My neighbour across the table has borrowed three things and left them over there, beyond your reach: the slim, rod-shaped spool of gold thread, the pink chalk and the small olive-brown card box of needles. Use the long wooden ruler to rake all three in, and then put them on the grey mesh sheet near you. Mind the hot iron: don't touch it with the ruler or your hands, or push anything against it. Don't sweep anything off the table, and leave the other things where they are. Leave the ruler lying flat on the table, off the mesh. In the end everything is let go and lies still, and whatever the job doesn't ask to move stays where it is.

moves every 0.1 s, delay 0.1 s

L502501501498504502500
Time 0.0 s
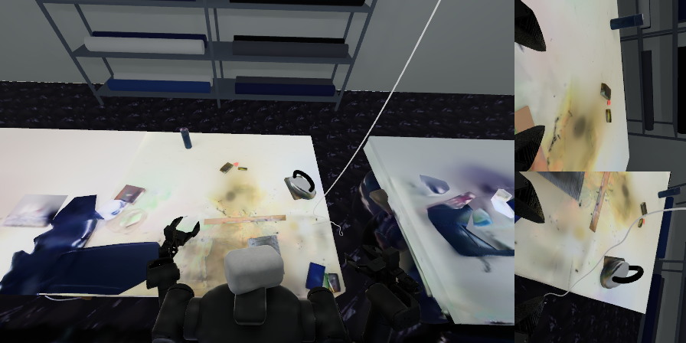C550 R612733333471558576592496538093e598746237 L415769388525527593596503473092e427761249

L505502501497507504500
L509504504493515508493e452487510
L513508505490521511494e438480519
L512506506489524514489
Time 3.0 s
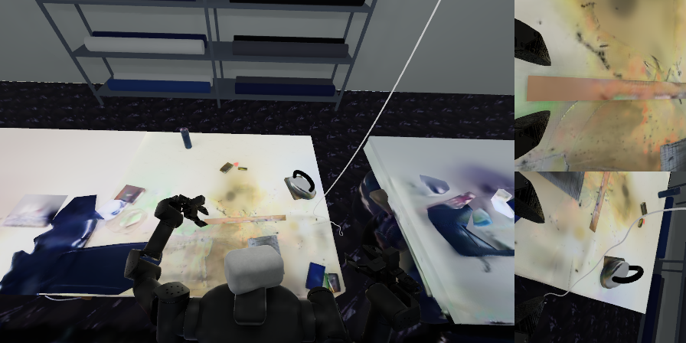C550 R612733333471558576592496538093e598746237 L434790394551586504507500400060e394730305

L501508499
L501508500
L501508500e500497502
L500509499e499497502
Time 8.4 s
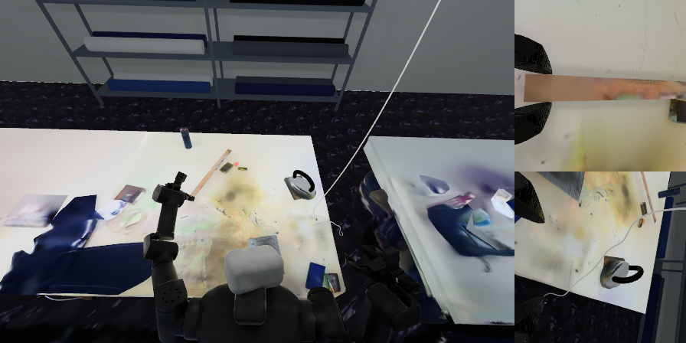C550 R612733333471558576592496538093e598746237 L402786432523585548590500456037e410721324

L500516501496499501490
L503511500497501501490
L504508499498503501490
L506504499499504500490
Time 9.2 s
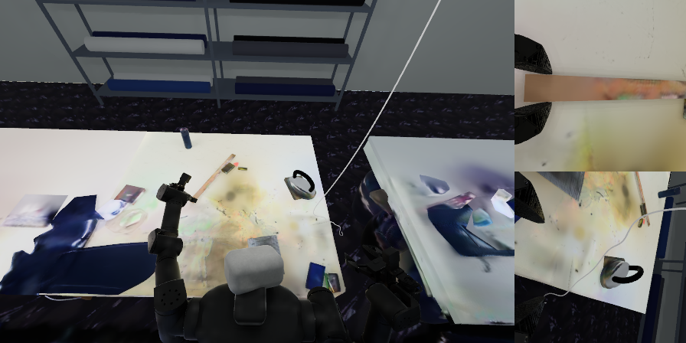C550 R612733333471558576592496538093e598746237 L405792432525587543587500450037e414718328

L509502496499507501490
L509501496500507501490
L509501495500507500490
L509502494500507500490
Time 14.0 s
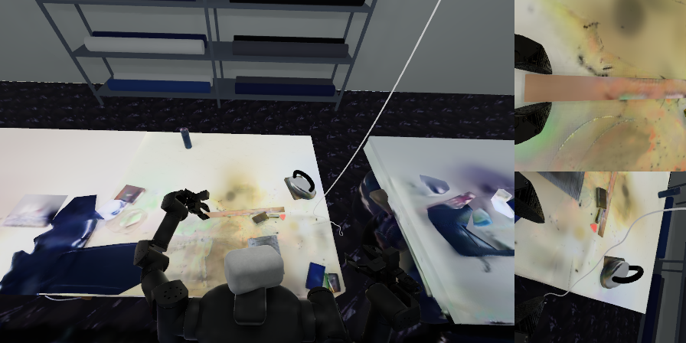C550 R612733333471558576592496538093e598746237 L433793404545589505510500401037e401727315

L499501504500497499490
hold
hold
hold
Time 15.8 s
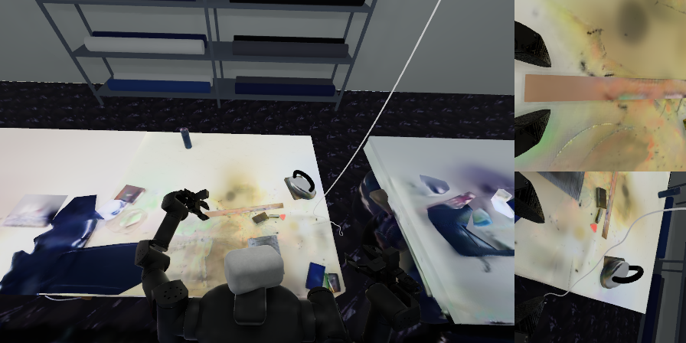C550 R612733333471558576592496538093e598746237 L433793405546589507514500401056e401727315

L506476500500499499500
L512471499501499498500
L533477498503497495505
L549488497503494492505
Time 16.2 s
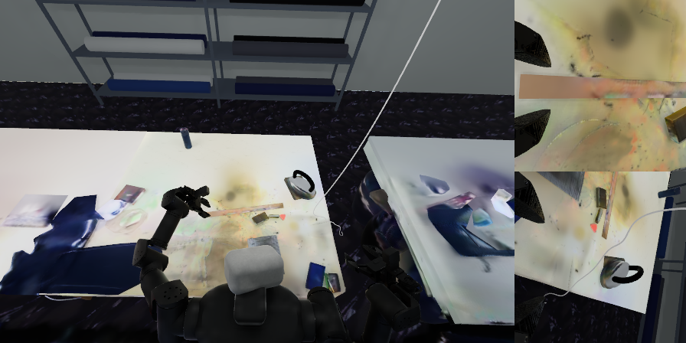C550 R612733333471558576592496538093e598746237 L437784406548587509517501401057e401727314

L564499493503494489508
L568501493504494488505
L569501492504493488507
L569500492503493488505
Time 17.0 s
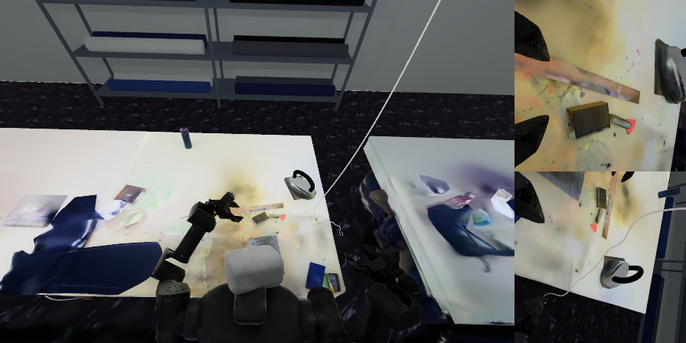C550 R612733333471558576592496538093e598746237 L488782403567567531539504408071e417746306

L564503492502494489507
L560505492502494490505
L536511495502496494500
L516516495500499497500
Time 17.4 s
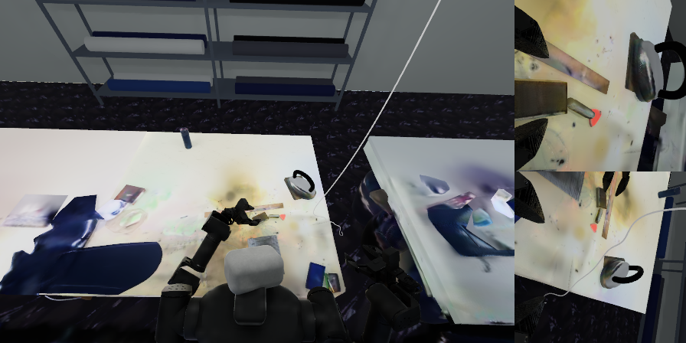C550 R612733333471558576592496538093e598746237 L511783400573556540547501412078e431754301

L500514499e494500499
L499506499e493498501
hold
hold
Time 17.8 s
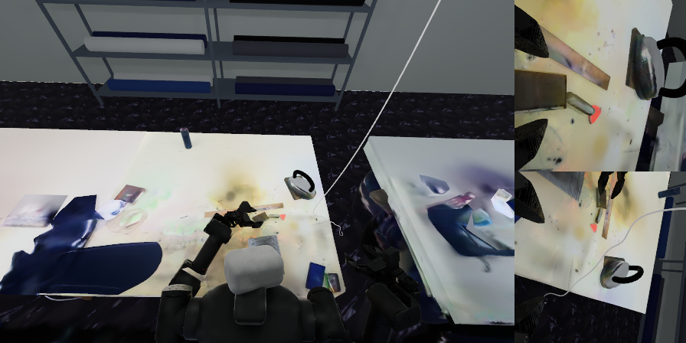C550 R612733333471558576592496538093e598746237 L513787400573555540548500412079e432755299

hold
L501504497
L502508494
L501513495
L500515497e492499498
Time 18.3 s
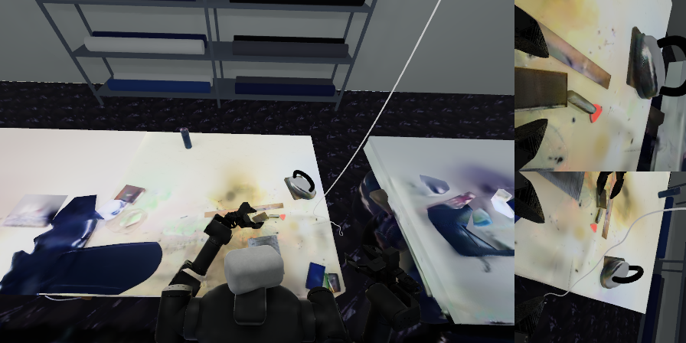C550 R612733333471558576592496538093e598746237 L514788399573555540548500412079e432756298

L499513499e491498501
L498509499
L500503499500500500460
L500501499500500500460
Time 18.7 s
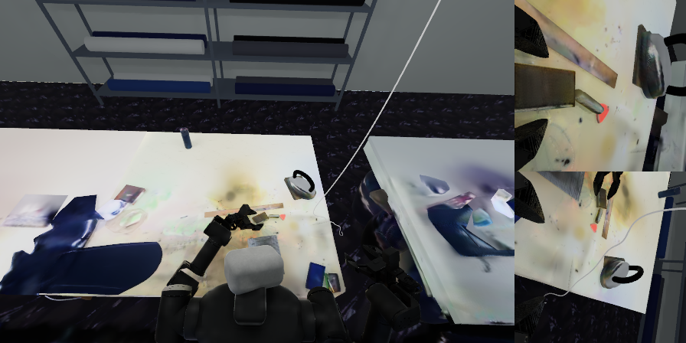C550 R612733333471558576592496538093e598746237 L514792398573555540548500412077e430755298

L501501499500500500460
L500502499500500500460
L500502499500500500460
L500501499500500500460
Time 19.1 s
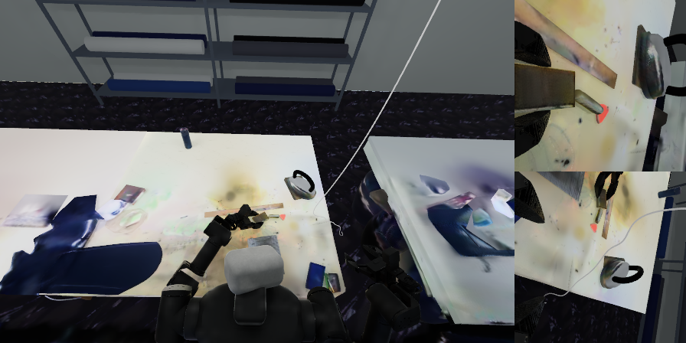C550 R612733333471558576592496538093e598746237 L514792399573555541548501412057e430755298

L500498499
L500494499
L500483500
L500474501e491493510
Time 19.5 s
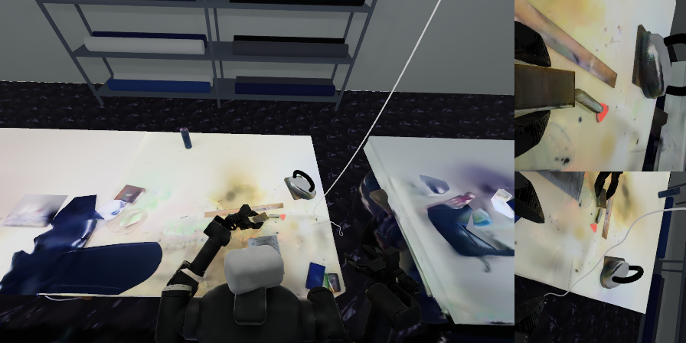C550 R612733333471558576592496538093e598746237 L514791398573555540548500412057e429755298

L500471503e490491512
L499475503
L501485501
L501492501
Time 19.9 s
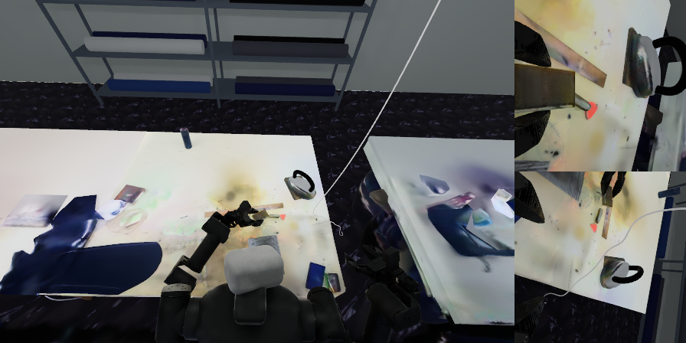C550 R612733333471558576592496538093e598746237 L514782398573555540548500412057e427753301

L500498501
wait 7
L501500490500502500490
L503500480
L506502457499505500490
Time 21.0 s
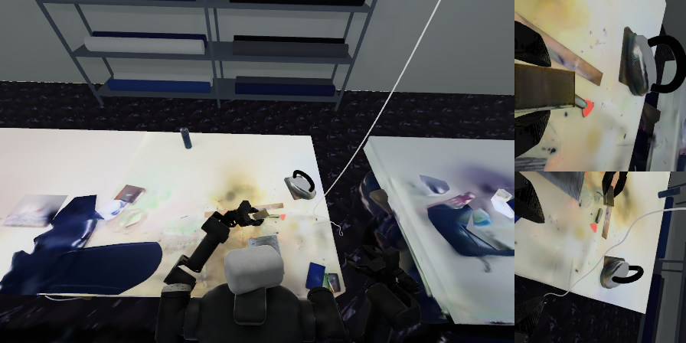C550 R612733333471558576592496538093e598746237 L514780396574555540547501412057e426753300

L509503440499507500490
L510504430500508500490
L511503428500508500490
L511503427499509500490
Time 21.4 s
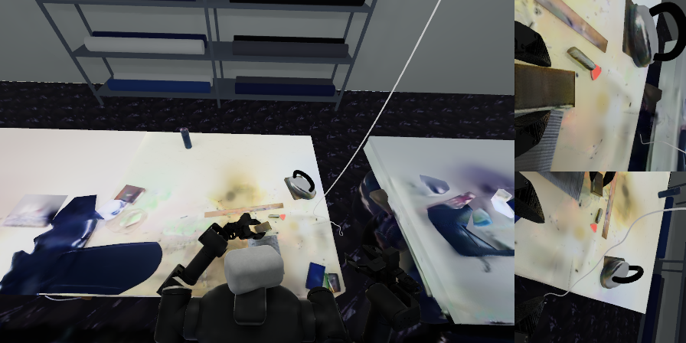C550 R612733333471558576592496538093e598746237 L517781374577555533539501408057e420756289

L510502428500509500490
L510504429500508500490
L510505430499508500490
L508510446499506500490
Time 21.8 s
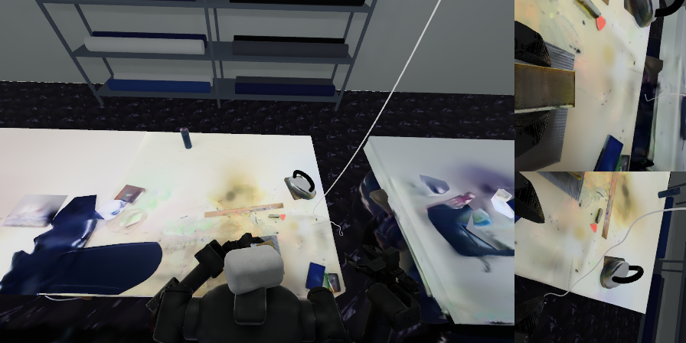C550 R612733333471558576592496538093e598746237 L520781346580555524528501404057e413757275

L505516462500504500490
L502523480
L500526491
L499520498
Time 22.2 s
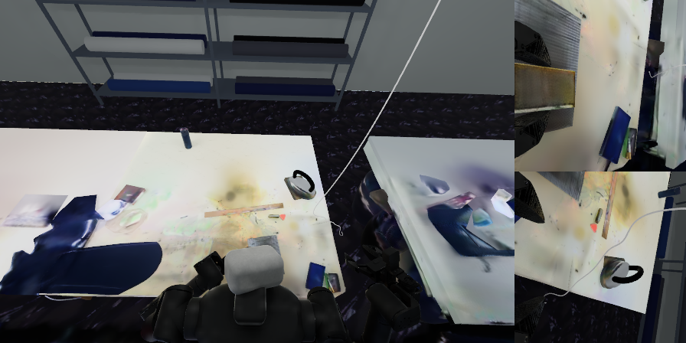C550 R612733333471558576592496538093e598746237 L522787334582554520523501403057e409756267

L499513498
L500505499500500501517
L499503499500500501517
L500501500500500500515
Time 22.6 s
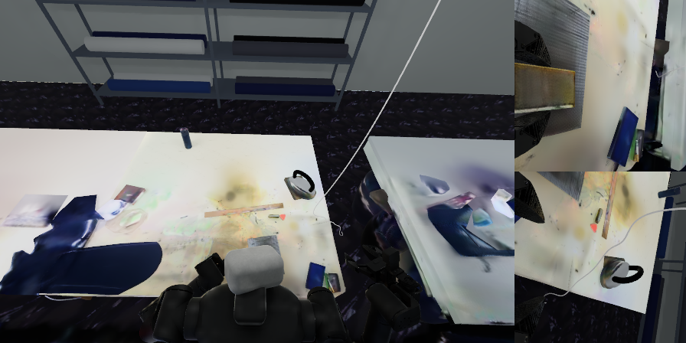C550 R612733333471558576592496538093e598746237 L522791334581555520523500403061e408756266

L500500500500500500507
hold
hold
hold
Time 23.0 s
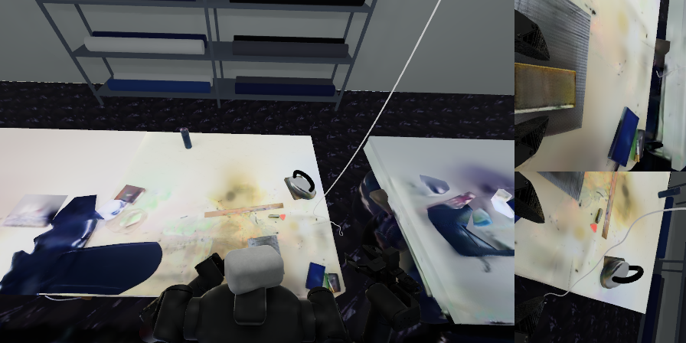C550 R612733333471558576592496538093e598746237 L522792334581555520523500403072e408756266

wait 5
L500495500
L500490500
L501478504
L502469507
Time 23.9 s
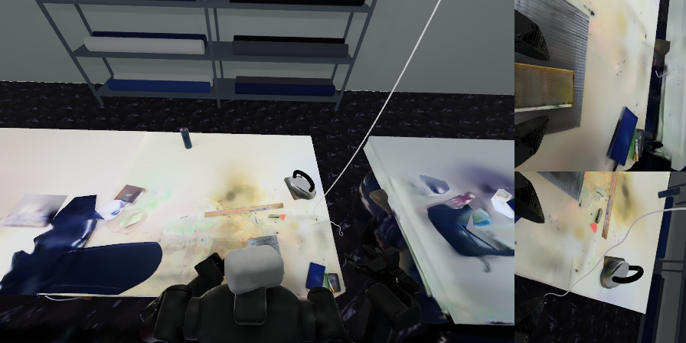C550 R612733333471558576592496538093e598746237 L522789333581556519523500403072e409756268

L505471523501502500500
L507479536501504501500
L508489553501505502493
L510496560501506502493
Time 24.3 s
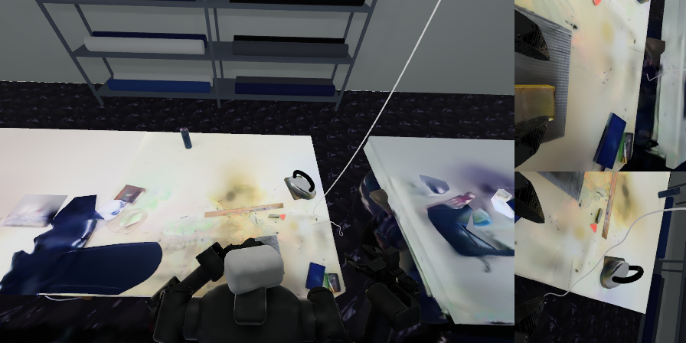C550 R612733333471558576592496538093e598746237 L524781343581556516519500402072e413756280

L510499565501506503490
L510500564500506503493
L511499564500506503491
L510500564500506503493
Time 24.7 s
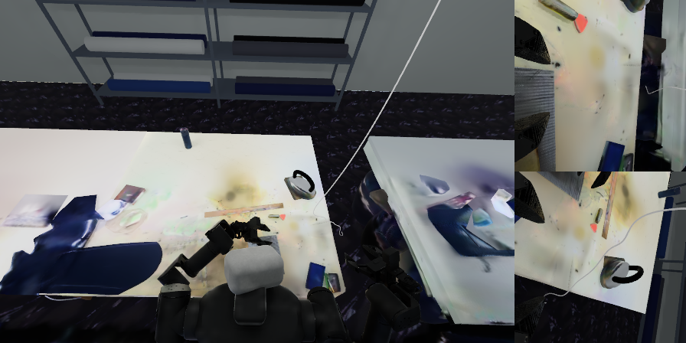C550 R612733333471558576592496538093e598746237 L528780367580559509510501401062e421750302

L510500565500506503491
L509500565500506503494
L509503559500505503492
L508506553500504503495
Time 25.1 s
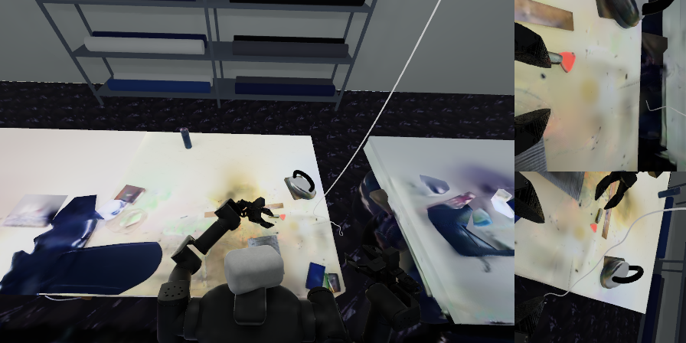C550 R612733333471558576592496538093e598746237 L533780392579562501501501400053e434739320

L504512531499502502500
L501515513
L499512502
L500504500e499496503
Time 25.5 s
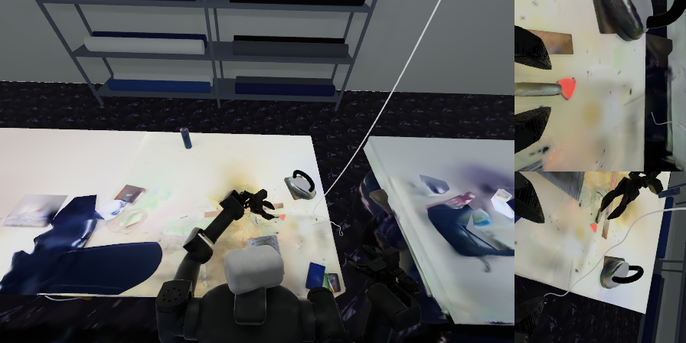C550 R612733333471558576592496538093e598746237 L534784403578563499498500400050e445730328

Le497496503
L498500501
hold
hold
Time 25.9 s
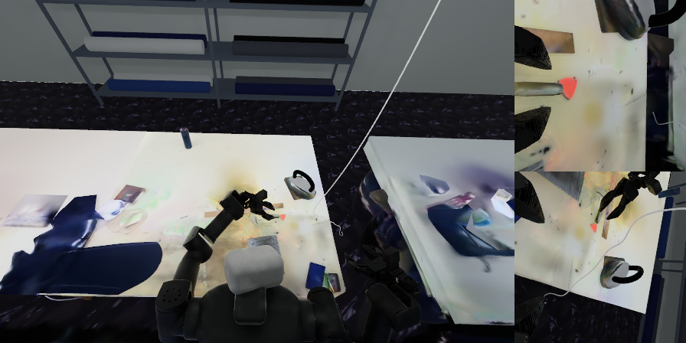C550 R612733333471558576592496538093e598746237 L534785402577563498498500400050e444729328

hold
L501506499
L502512497500498500500
L502517496
L501519495
L500515498
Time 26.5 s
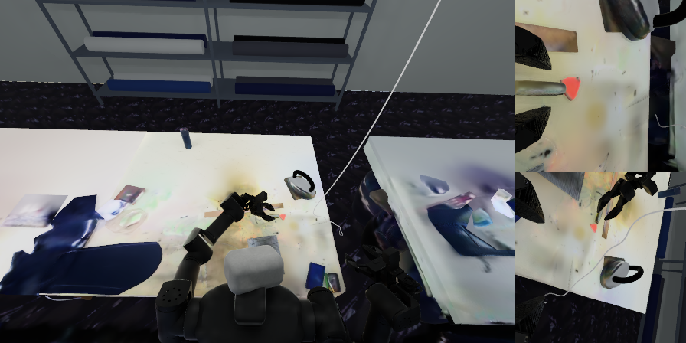C550 R612733333471558576592496538093e598746237 L535789402578563500500501400050e445731327

L501511498
L501506499500500500460e498496502
L501503499500500500460e497496503
L497502500500500502460
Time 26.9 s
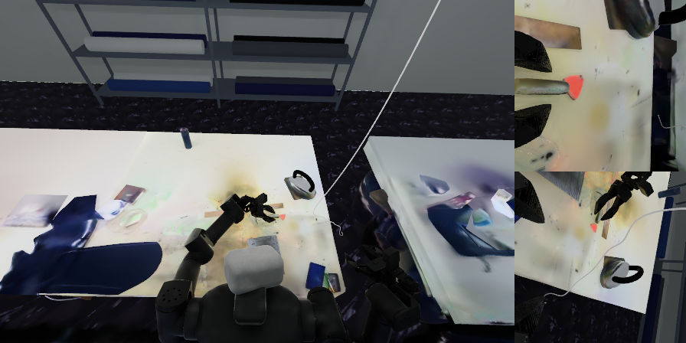C550 R612733333471558576592496538093e598746237 L535792402578563500500500400033e446731327

L499501500500500501477
L500501500500500500478
L500501500500500500478
hold
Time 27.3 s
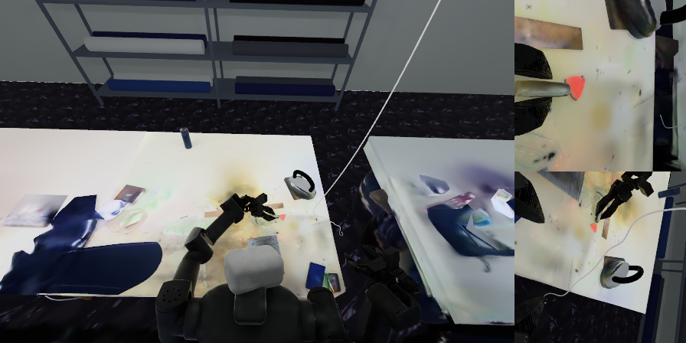C550 R612733333471558576592496538093e598746237 L535792402578563500500501400023e445730328

L500497499
L500494499
L500483500
L500475500
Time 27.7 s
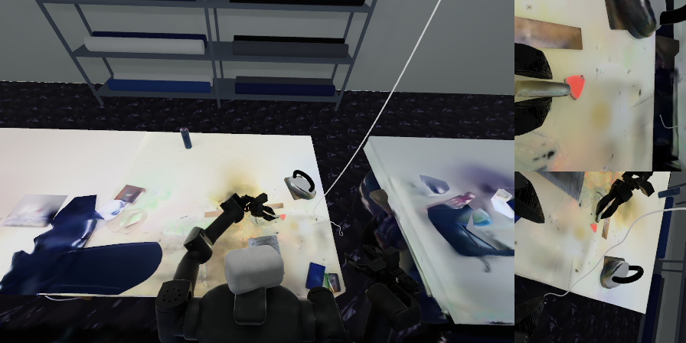C550 R612733333471558576592496538093e598746237 L535791401577564500500500400023e444730328

L501472501
L501475501
L501485500e493492504
L501492501e495494503
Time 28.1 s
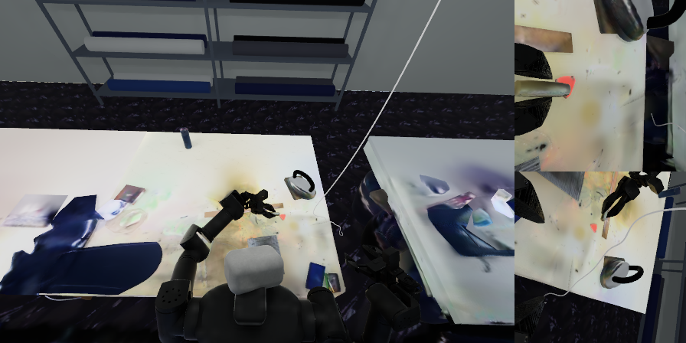C550 R612733333471558576592496538093e598746237 L535782401577563500500500400023e441728329

hold
hold
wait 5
L498500491500505500490
L497500481500509500490
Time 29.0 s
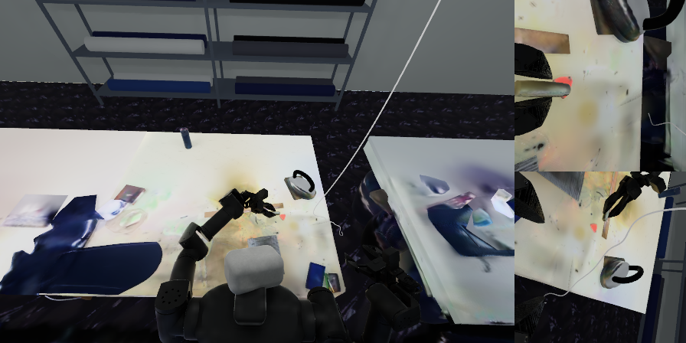C550 R612733333471558576592496538093e598746237 L535781401577563499498500400023e439727330

L492502463500517500490
L489502447500525500490
L486505440500528501490
L487505439500529501490
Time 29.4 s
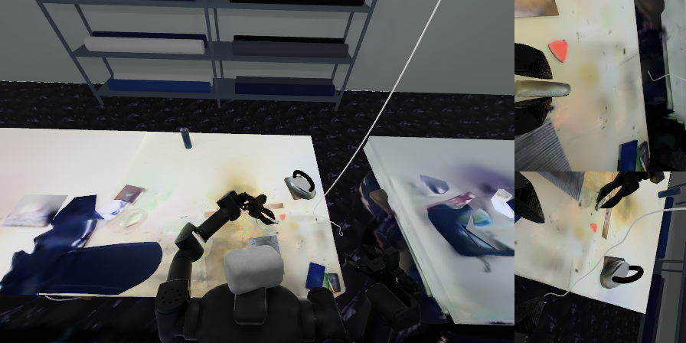C550 R612733333471558576592496538093e598746237 L532780385574563478471501404023e435728329

L488505440500528501490
L488506442500527500490
L491512455500521500490
L494518468500515501490
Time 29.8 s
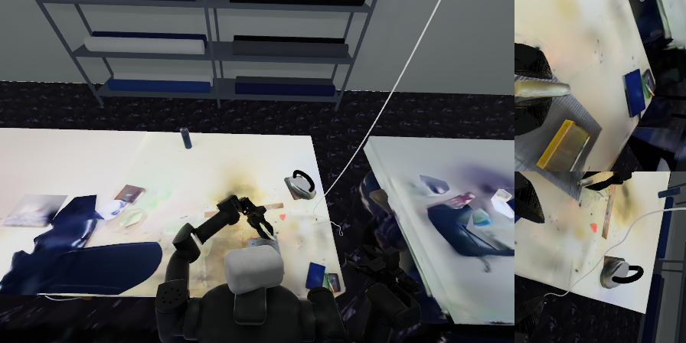C550 R612733333471558576592496538093e598746237 L527781362560563451436501423023e432729328

L497523483499507501490
L500524493
L500519498
L501512498
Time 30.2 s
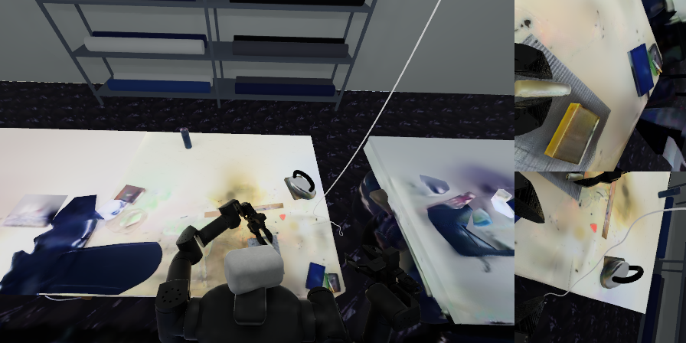C550 R612733333471558576592496538093e598746237 L525789356555564446429500429023e435731327

L501505499500500499517
L501503498500500500517e499497502
L501501499500500500515e499497502
L499501500500500500507
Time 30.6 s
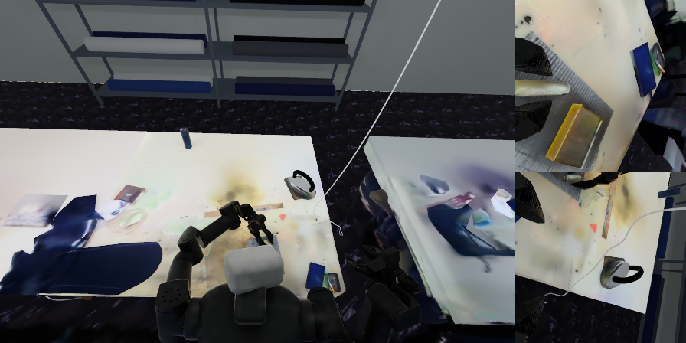C550 R612733333471558576592496538093e598746237 L526791356555564446429501429035e435731327

hold
hold
hold
hold
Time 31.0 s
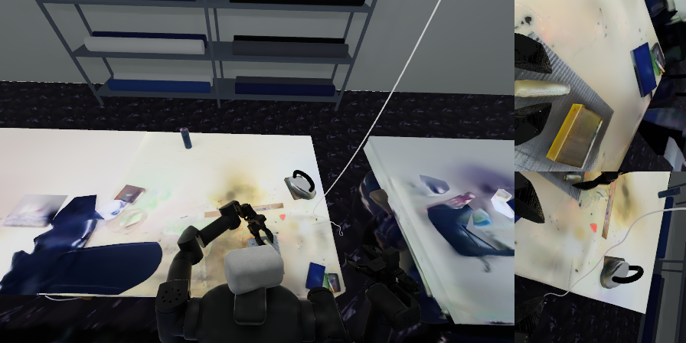C550 R612733333471558576592496538093e598746237 L525791356555563446429501429039e435731327

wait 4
L500492499
L500485499
L502475505500498500500
L504468510501495501500
L510476522501485502500
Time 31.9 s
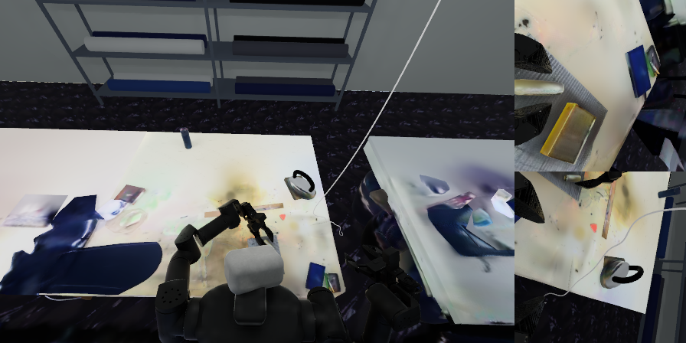C550 R612733333471558576592496538093e598746237 L526786356556563446431499427039e432729327

L515486531501478502500
L515495535501474503507
L517497536501473503507
L518498536501472502509
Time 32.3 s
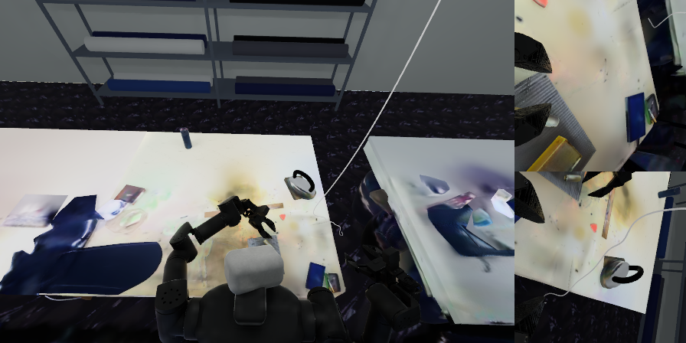C550 R612733333471558576592496538093e598746237 L531782369567567468459498409042e429728328

L519498536501472502506
L520498534500472502507
L521497535500472502505
L521497535500472502506
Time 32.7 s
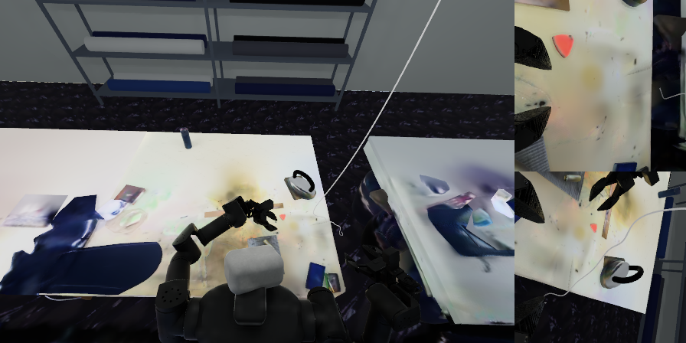C550 R612733333471558576592496538093e598746237 L537783385571570499500499400050e434730327

L521497535500472502505
L520500533500474502506
L520501531500475501500
L513508518499485500500
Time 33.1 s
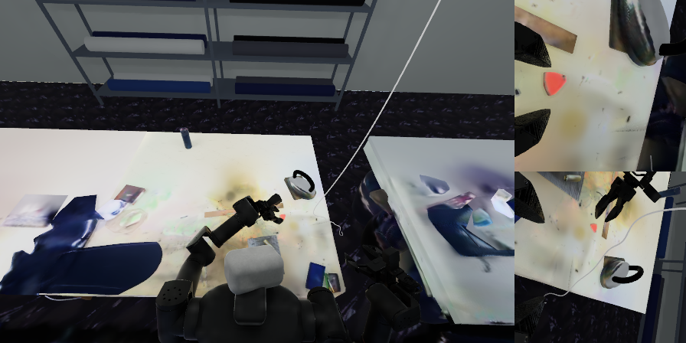C550 R612733333471558576592496538093e598746237 L544783400563573527539501408056e448732326

L506513507499494500500
L500510504
L500503501
L501497501
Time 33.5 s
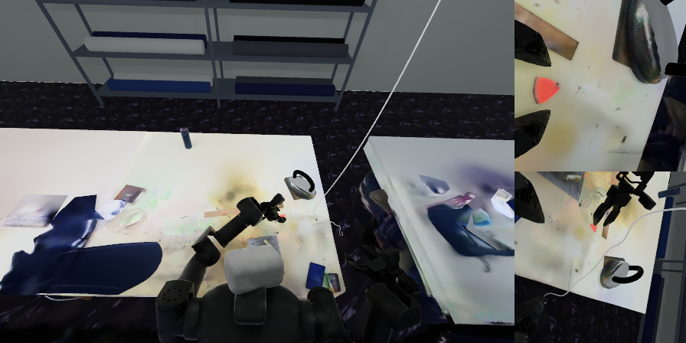C550 R612733333471558576592496538093e598746237 L547787403560573532548500412058e453731326

L501498501
L501498501
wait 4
L500505496
L500511493
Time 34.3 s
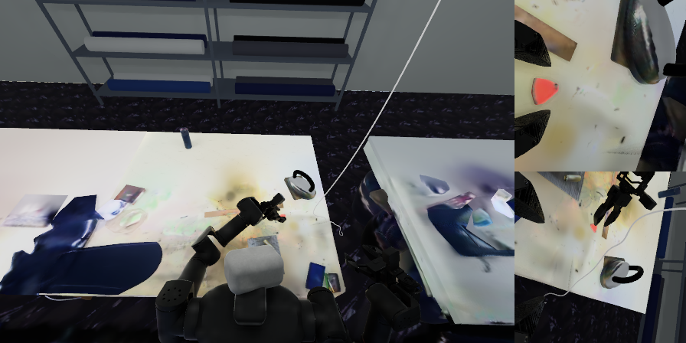C550 R612733333471558576592496538093e598746237 L547787403560573533548500412058e453731326

L499518494
L498520497
L497516499e495498502
L498512499e495495504
